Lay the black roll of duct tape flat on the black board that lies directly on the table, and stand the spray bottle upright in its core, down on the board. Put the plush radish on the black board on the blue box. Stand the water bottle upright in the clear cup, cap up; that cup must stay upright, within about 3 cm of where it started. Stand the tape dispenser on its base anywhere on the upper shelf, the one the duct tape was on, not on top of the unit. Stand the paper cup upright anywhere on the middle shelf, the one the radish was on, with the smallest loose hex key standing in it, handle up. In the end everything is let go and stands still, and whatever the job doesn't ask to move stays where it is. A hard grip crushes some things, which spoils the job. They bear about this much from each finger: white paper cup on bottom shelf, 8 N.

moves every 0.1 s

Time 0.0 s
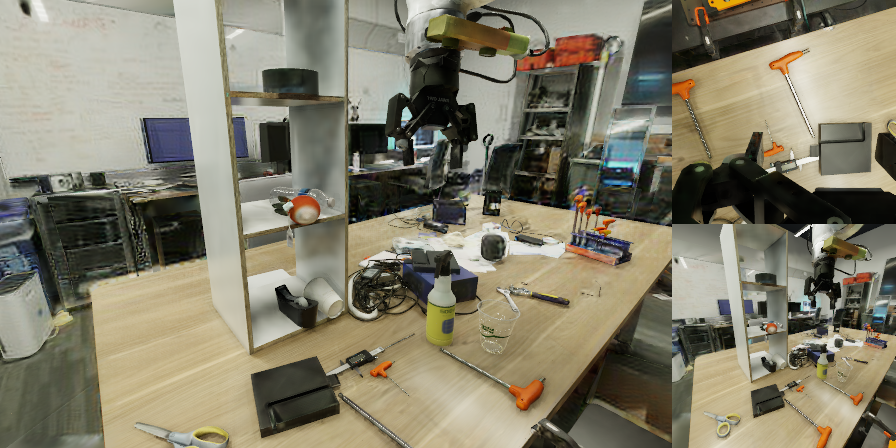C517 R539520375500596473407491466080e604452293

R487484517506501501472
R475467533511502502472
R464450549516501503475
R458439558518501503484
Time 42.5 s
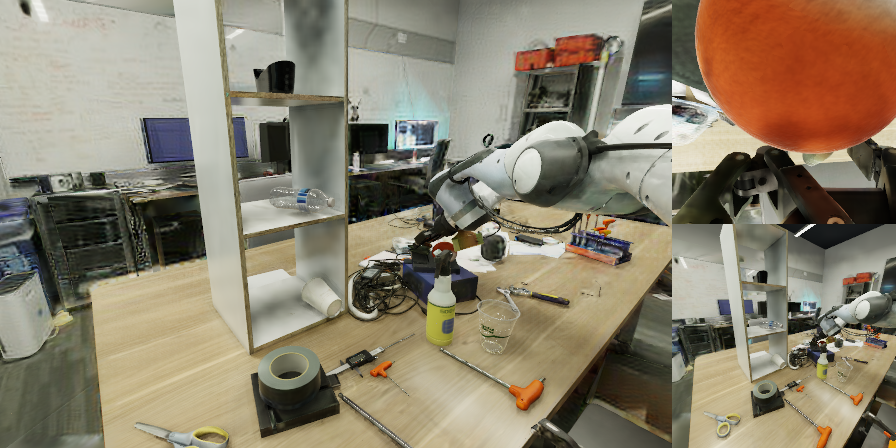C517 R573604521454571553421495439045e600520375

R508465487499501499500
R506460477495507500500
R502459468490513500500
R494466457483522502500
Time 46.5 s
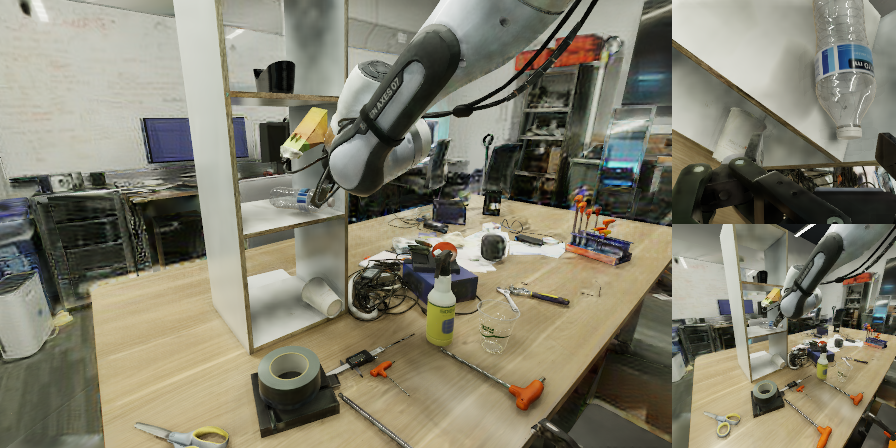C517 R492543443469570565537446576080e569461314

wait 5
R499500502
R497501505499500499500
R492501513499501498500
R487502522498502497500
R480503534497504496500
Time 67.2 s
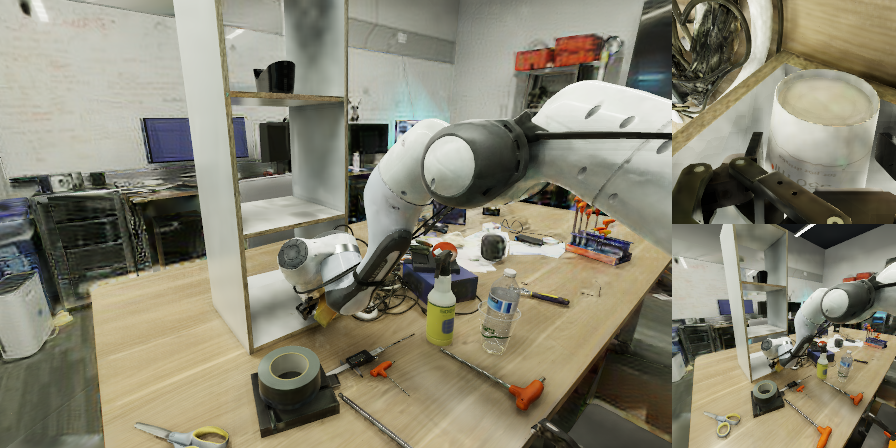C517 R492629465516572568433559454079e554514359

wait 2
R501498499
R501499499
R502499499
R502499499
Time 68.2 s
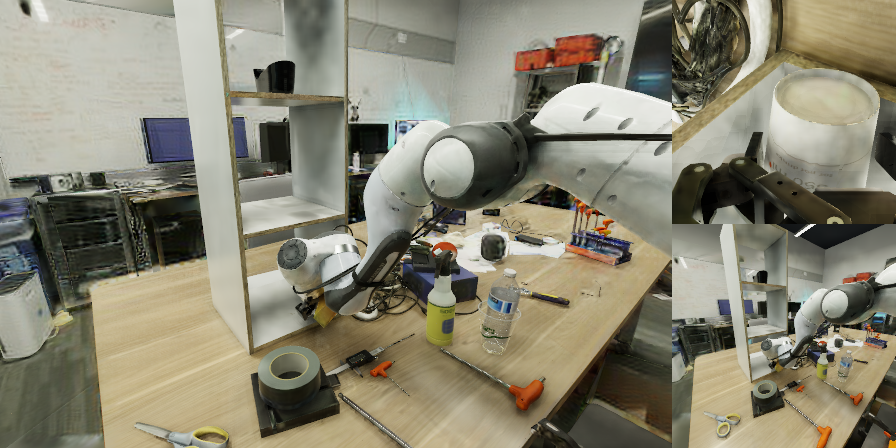C517 R492629465517572568433559454079e554515359

R497500504499499501500
R493501510498499503500
R490502516497499504500
R488504519497499505500
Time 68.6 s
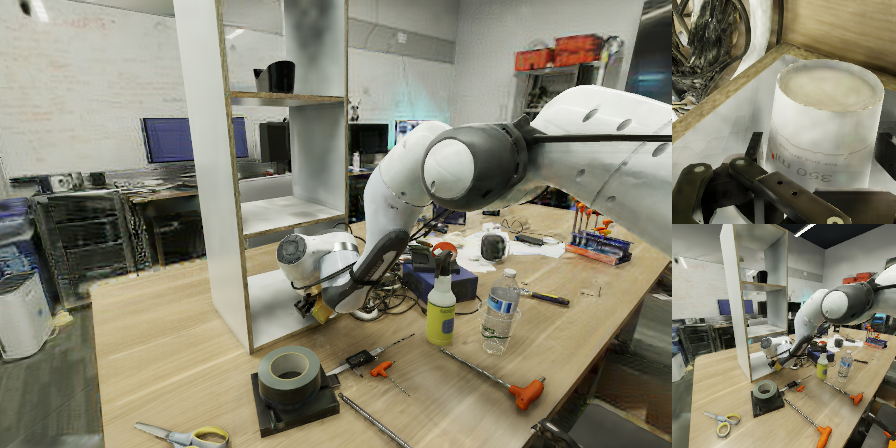C517 R491628467516573566433557453079e555516360

R488506520497499505500
R488507519498499504500
R487506517499499504500
R487504516500498504500
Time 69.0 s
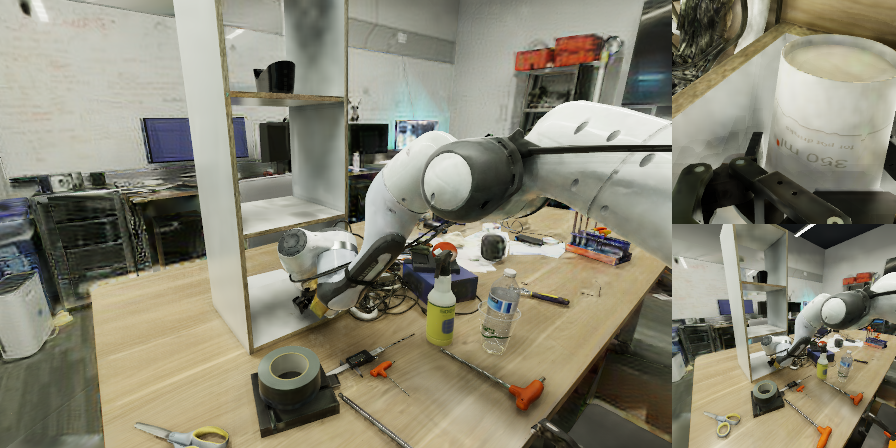C517 R489629471514575564431554451079e556521361

R487502515501498504500
R487500514502497504500
R487497513504496504500
R486494511505495506500
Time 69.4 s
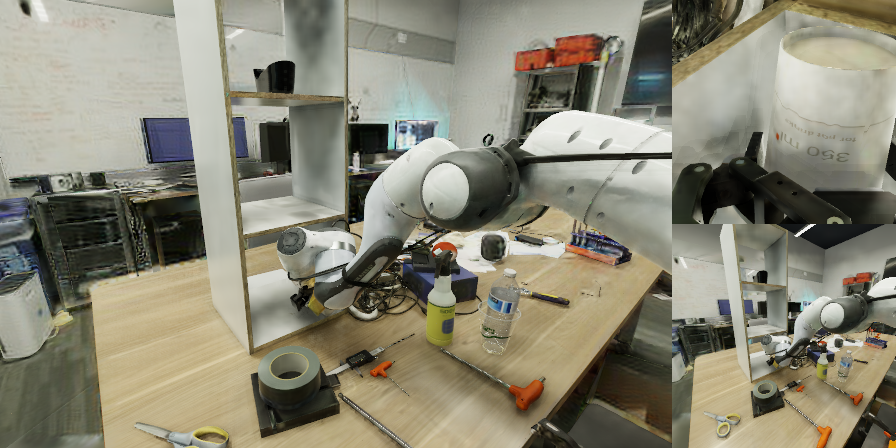C517 R486628473511575565431553451079e556524362

R486491510507494506500
R489488508509493507500
R492486506510493507500
R496483499510493507500
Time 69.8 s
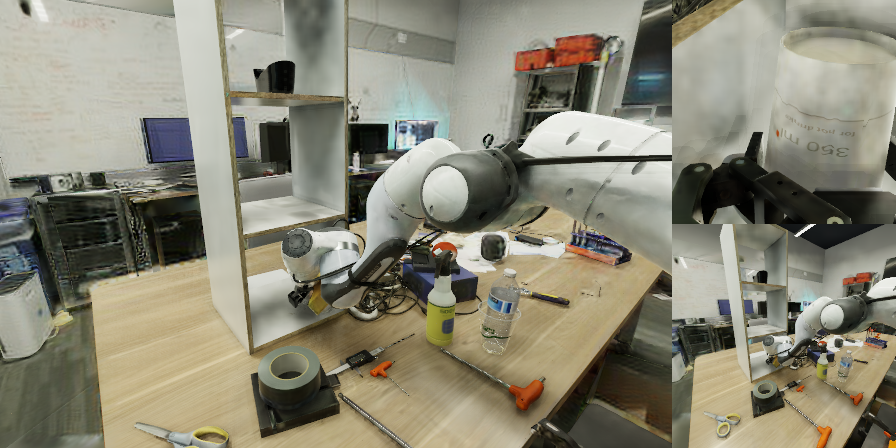C517 R483626476503571571431553450079e556524362

R499481492510493507500
R502478486509493507500
R505476482508493507500
R508477478506494507500
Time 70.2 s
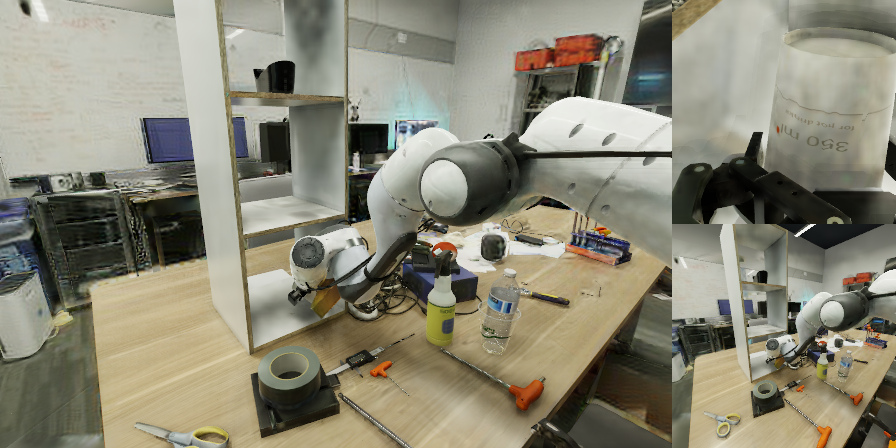C517 R481622475495564577431553451079e555520360

R510478474504495508500
R512479467501496509500
R512480461499497509500
R513481453495498510500
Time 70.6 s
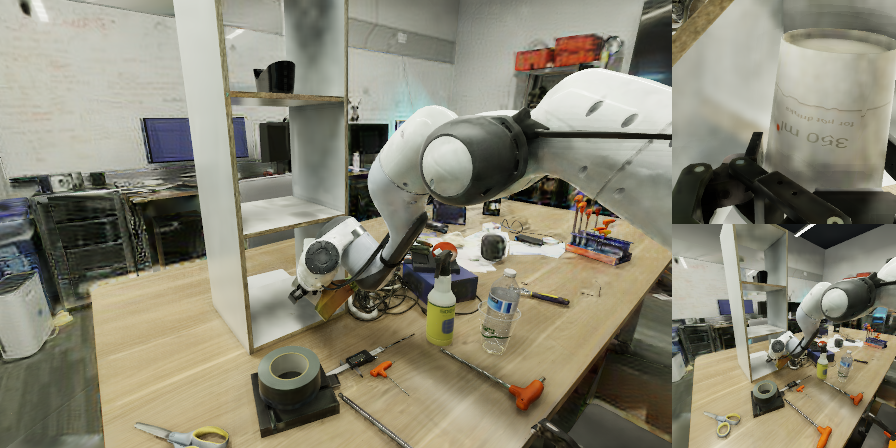C517 R481617470486559579430550450079e554511357

R514481447493499511500
R516477443492501512500
R518473440492502512500
R520462439494504513500
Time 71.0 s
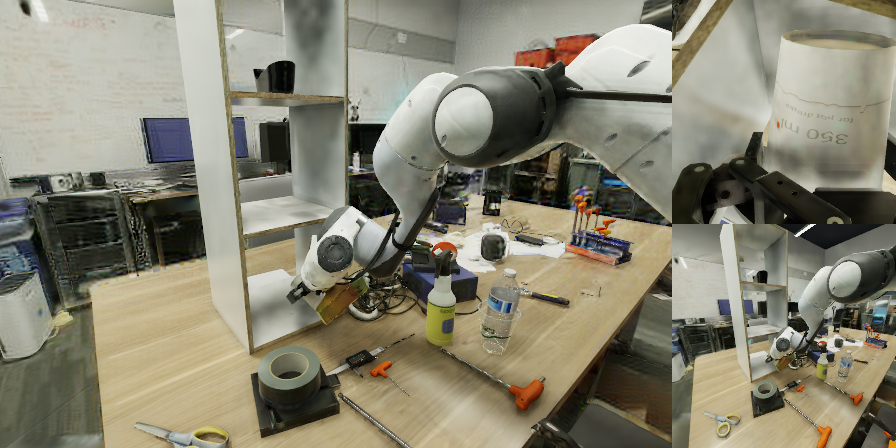C517 R482611456478561577424539448079e556497352

R522452439497506514500
R525439442502510514500
R527431444505512514500
R527425446507512514500
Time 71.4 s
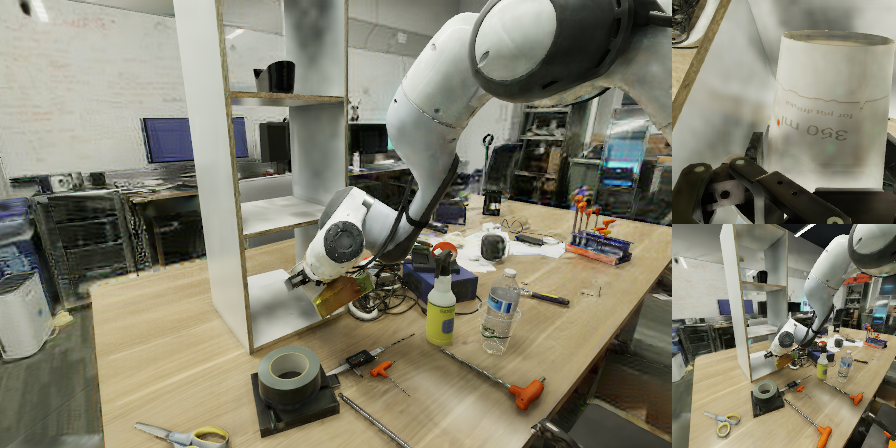C517 R484595444477556580415528456079e561481342

R526422449508510513500
R525420455508508513500
R524419460508507513500
R521419466507506513500
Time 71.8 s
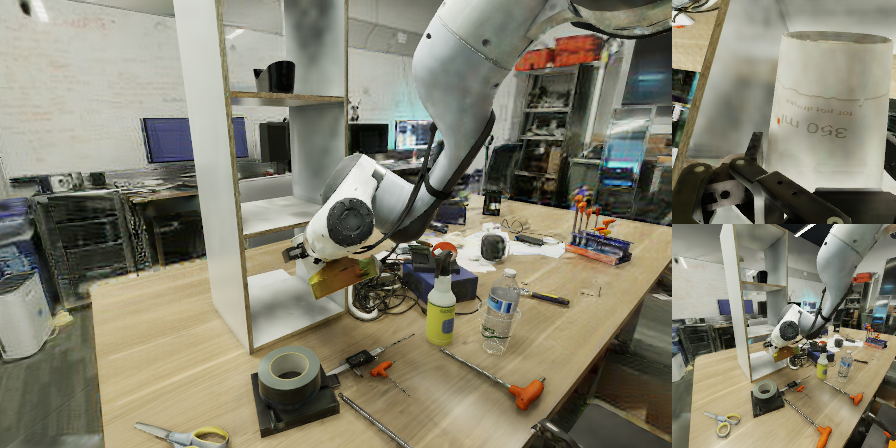C517 R486574435477546586409522464079e568468330

R518419470507505513500
R510423478508505514500
R503426485510505514500
R490436499512507515500
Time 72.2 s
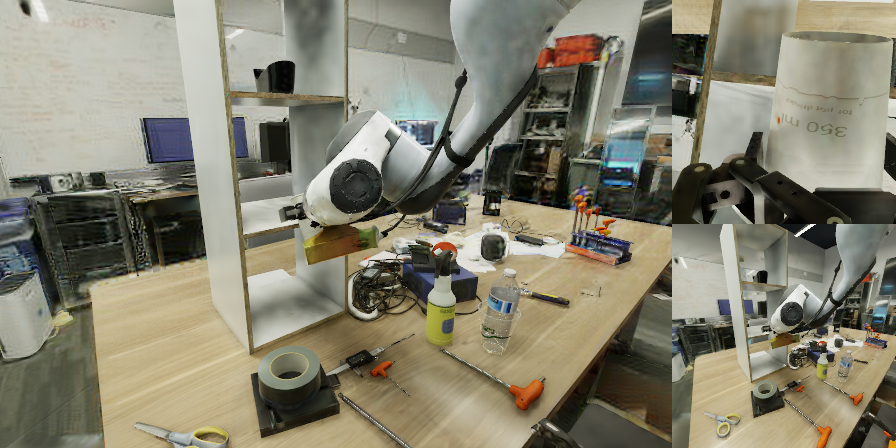C517 R486546431477532592405513471079e577459318

R479445511514509517500
R471460524514508515500
R466472534512507514500
R467490543509505510500
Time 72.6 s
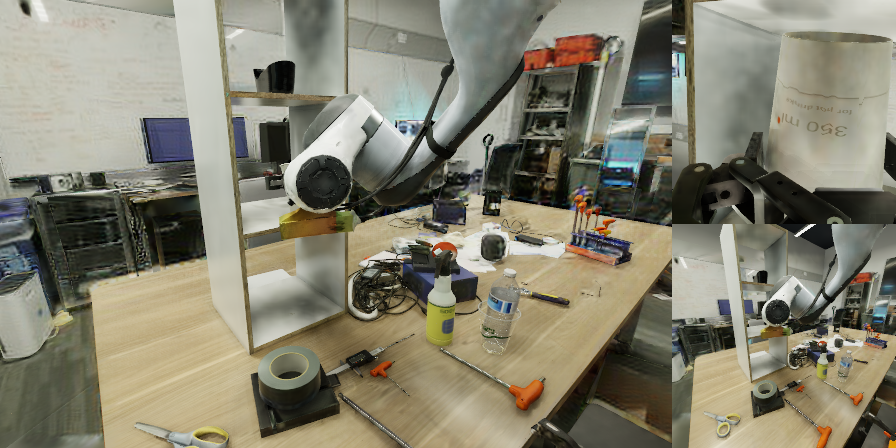C517 R481531435482515597402505481079e575459317

R468503549506502507500
R470512552505500505500
R471514555504499504500
R475512553504498503500
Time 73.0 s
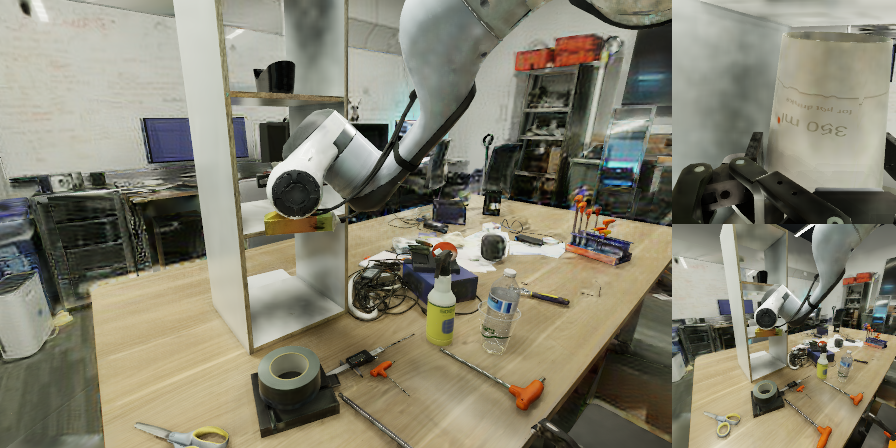C517 R473532450485508599401502485079e566467327

R476511550504498503500
R481508535502497502500
R485506522501497502500
R489504512500496502500
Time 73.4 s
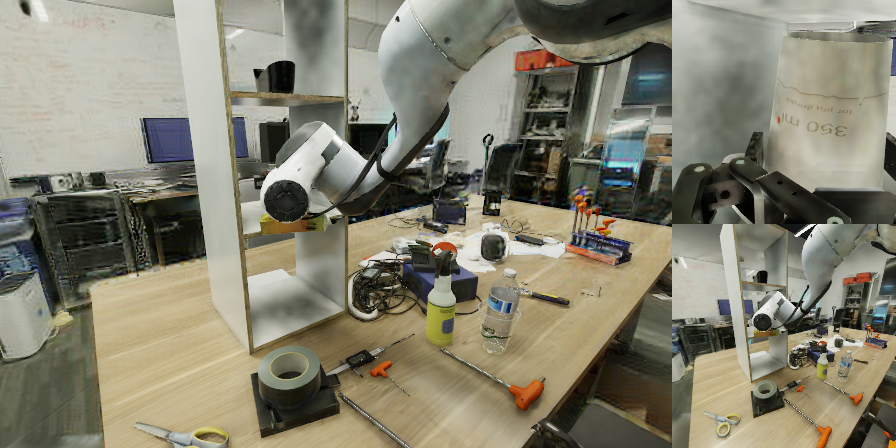C517 R469534459486505599401501486079e561473333

R492502506500496501500
R494502504500496501500
R495503503500496501500
R496504503499497501500
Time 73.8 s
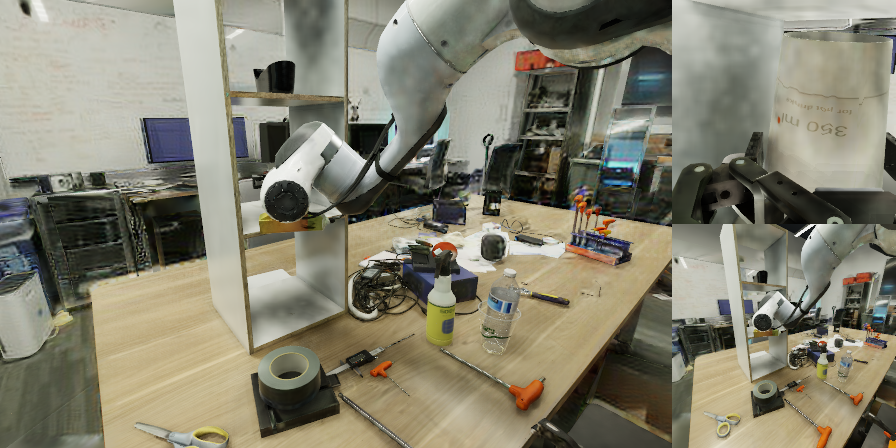C517 R468533459485505599401501485079e561474333

R498504503
R498502502
hold
hold
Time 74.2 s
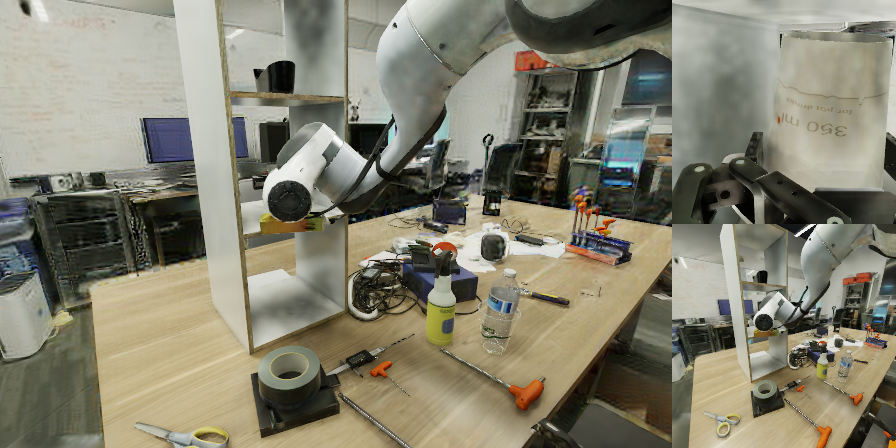C517 R468534460483506598401500483079e560475334

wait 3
R501503498
R502506498
R503512496
R504517495
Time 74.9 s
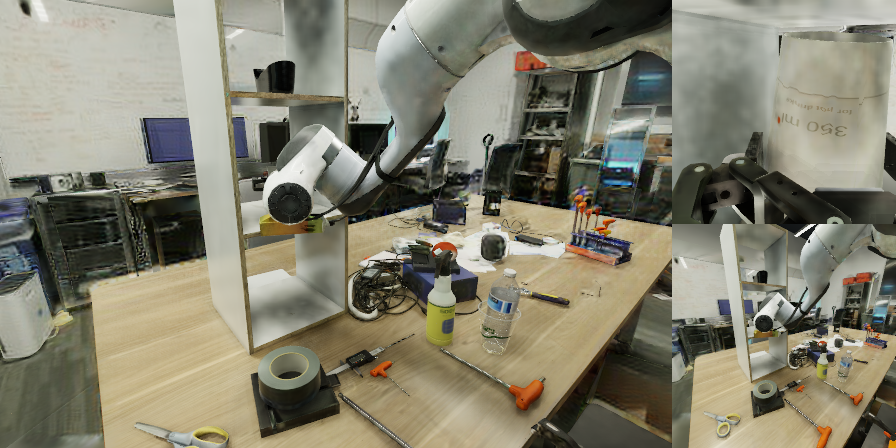C517 R467536460483506598402500483079e560475334

R505519494
R505519494
R504517494
R504515494
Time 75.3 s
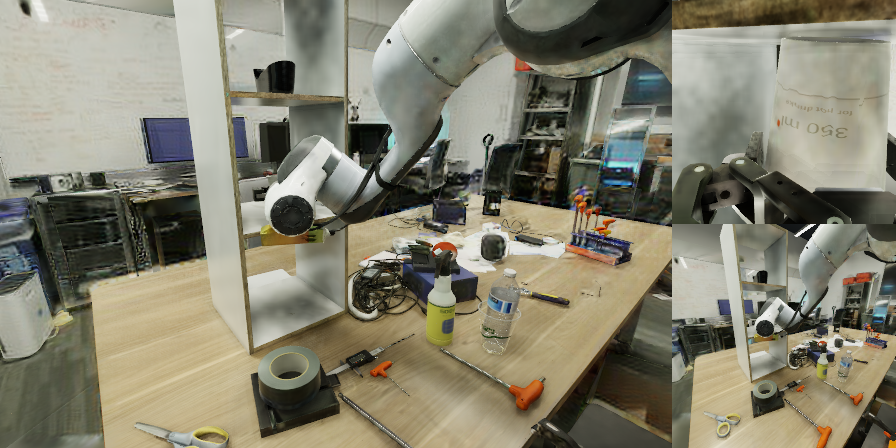C517 R467542460482507598402500482080e559477335

R503513494
R503511494
R504506495
R505502496
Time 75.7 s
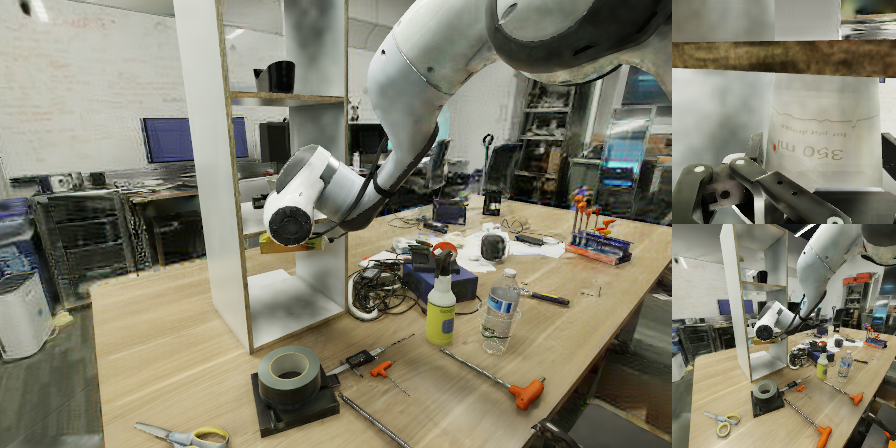C517 R466546459482508598402500482080e557478336

R505499496
R506498497
R505499496
R504499496
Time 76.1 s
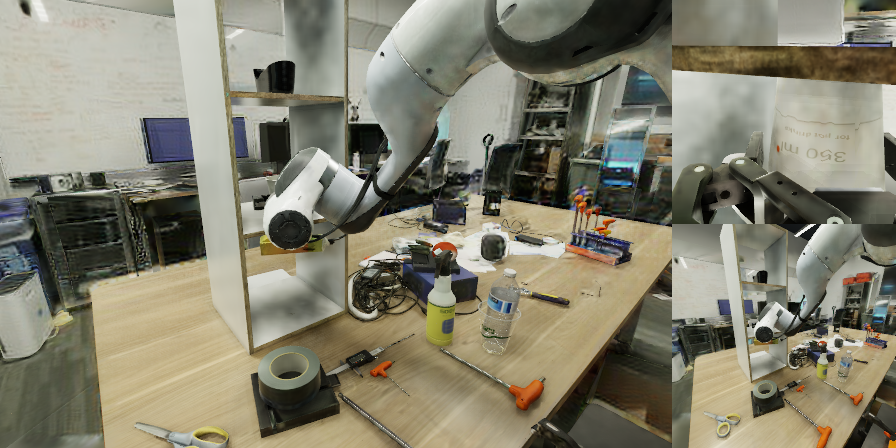C517 R467546459483506598401500483080e557478336

R503499497
R502498498
R502497499
R502497499
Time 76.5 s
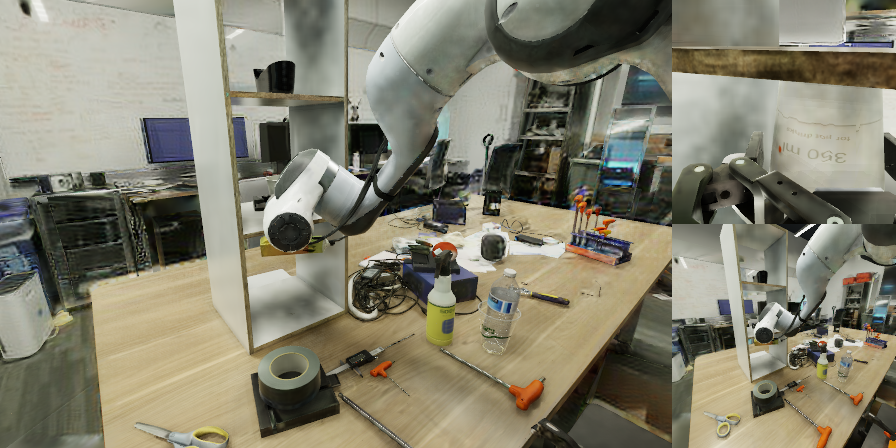C517 R468546458483505598401500483080e557478335

R501497499
hold
hold
hold
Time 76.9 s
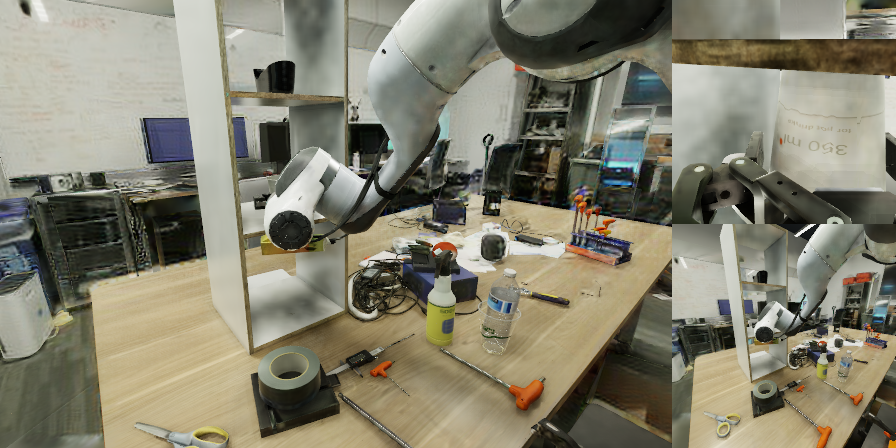C517 R468545458483505598401500483080e558477335

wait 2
R500501497
R501501494
R502500485
R504499477
R506497469
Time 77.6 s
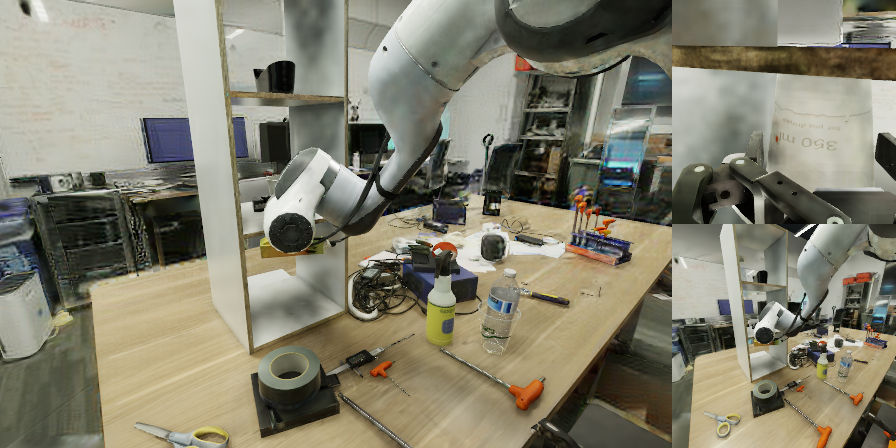C517 R468546454482506598402501482080e558476333

R508496464
R512499458499500499500
R514501454496501497500
R520510444490501491500
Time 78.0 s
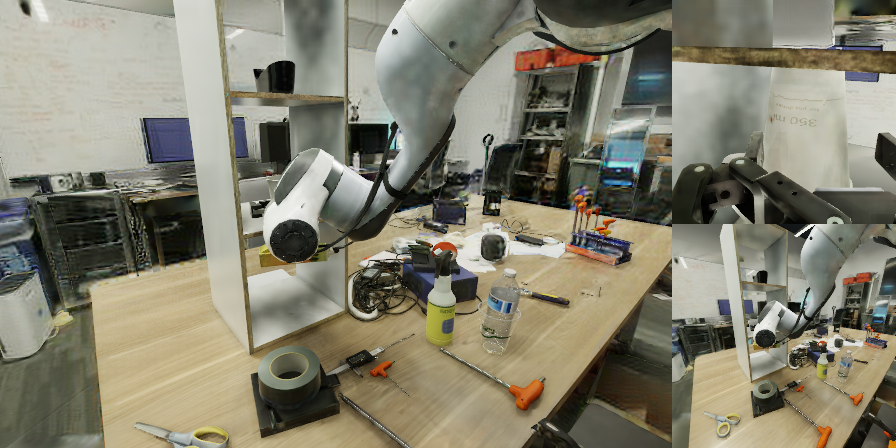C517 R469547443481508598402502481080e561470327

R524516436484501486500
R528525425477501478500
R531530418473500473500
R533533417470501471500
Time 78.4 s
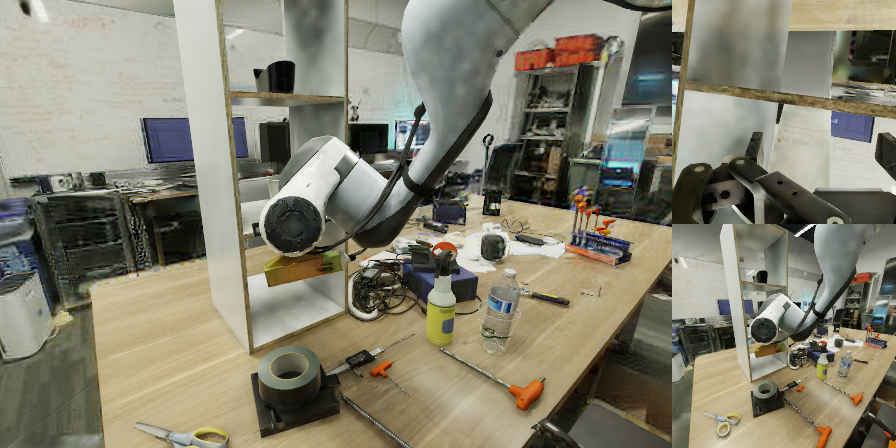C517 R475554425485529595403514481080e567464320

R533535419469501471500
R534537429468501473500
R533538437467501476500
R534539451466501479460
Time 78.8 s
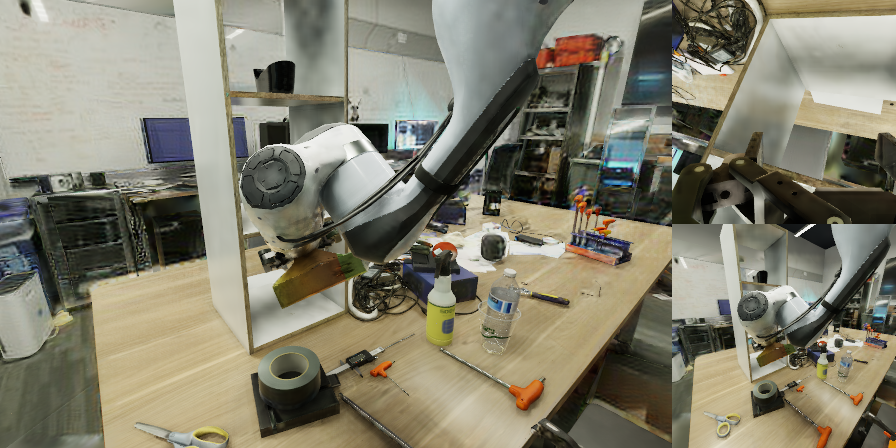C517 R486566403501559580409533477080e574459313

R534540460465501481460
R534541472463501485460
R533543480462500487460
R532545490461500490469
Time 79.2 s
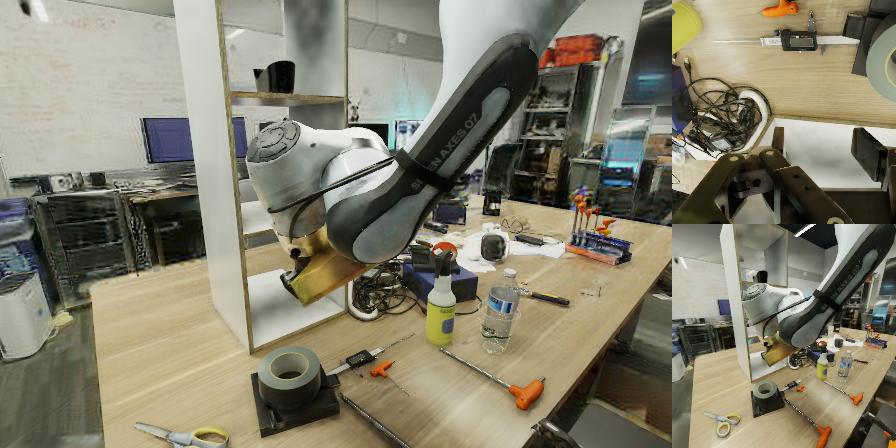C517 R498578392517582554414539467050e576458313

R530549495461499492478
R527556502460498493487
R524560507460498494495
R521563513459497495500
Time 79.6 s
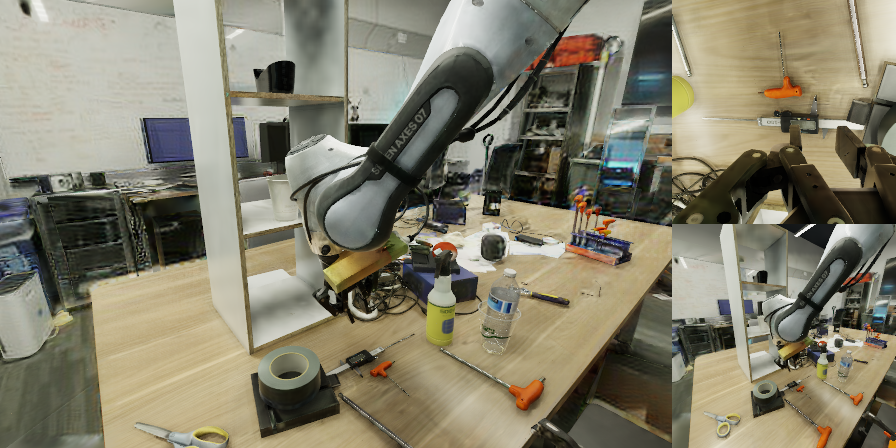C517 R514595391526595515417530453028e574462323

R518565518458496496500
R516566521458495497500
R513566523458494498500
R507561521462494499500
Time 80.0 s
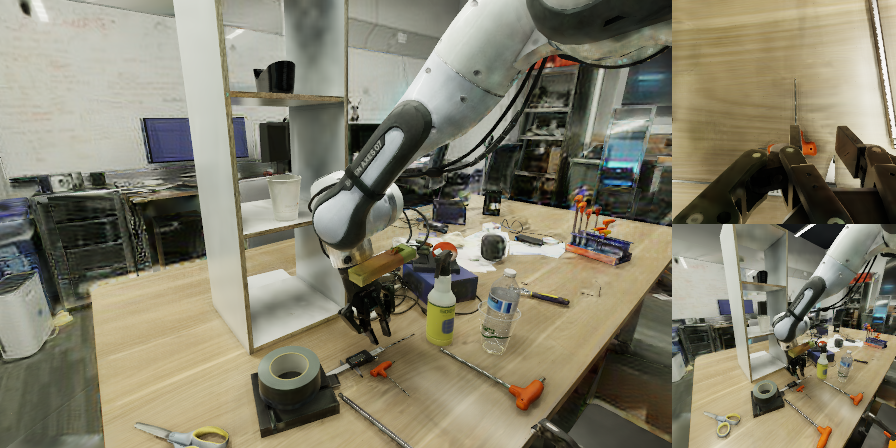C517 R526612396534592480421516441028e569475341

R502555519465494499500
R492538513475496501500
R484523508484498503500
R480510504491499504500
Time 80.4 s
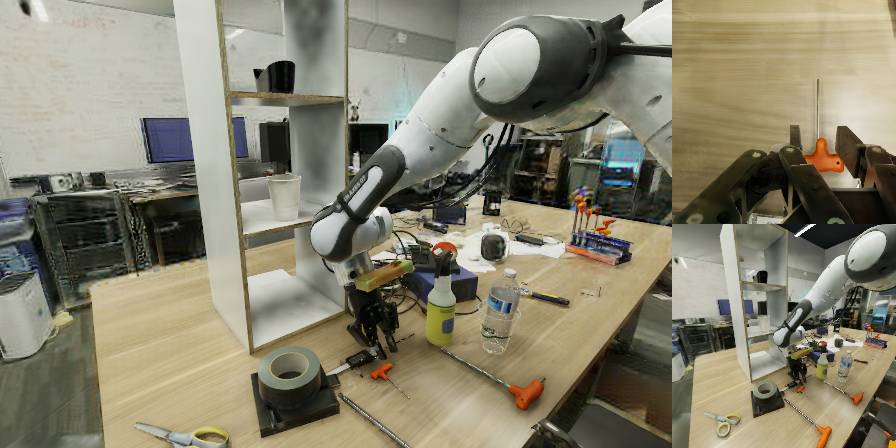C517 R530624400538584463424506435028e565490354

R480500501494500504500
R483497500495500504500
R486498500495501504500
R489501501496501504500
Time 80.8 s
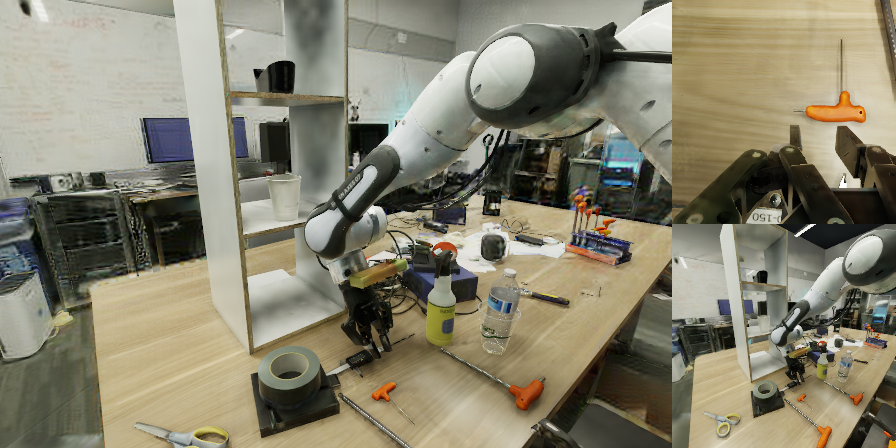C517 R526622399537584460424502435028e565492355

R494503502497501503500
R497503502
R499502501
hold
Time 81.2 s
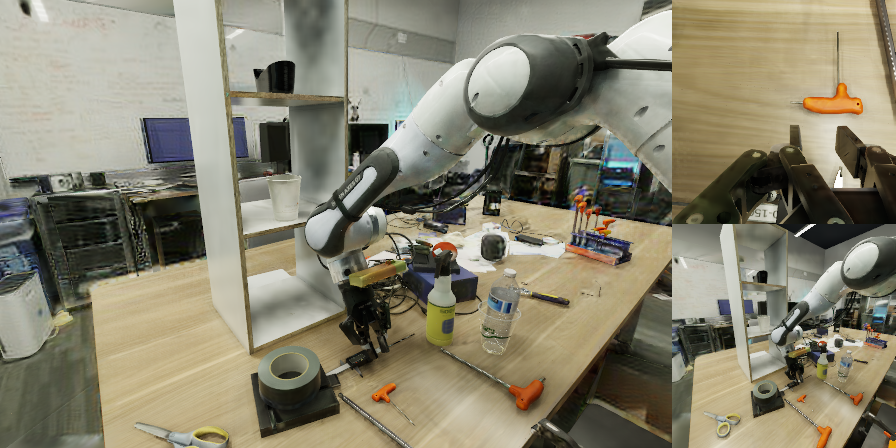C517 R525624400535584458423499436028e565494356

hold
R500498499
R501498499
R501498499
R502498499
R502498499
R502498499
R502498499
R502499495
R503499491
